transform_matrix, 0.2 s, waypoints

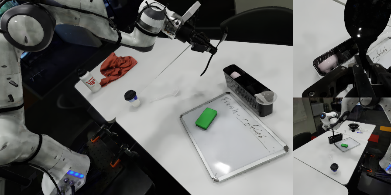R 734 -249 272, 17 -70 -70, -92 -37 15, 13. Camera 215 -632 684, 29 73 -62, 66 -62 -42
matrix: 0.361 -0.917 0.167 0.734 -0.615 -0.369 -0.697 -0.249 0.701 0.148 -0.697 0.272; gripper: 0.013

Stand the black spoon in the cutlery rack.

matrix: 0.413 -0.883 0.224 0.735 -0.553 -0.439 -0.708 -0.257 0.723 0.169 -0.669 0.281; gripper: 0.000
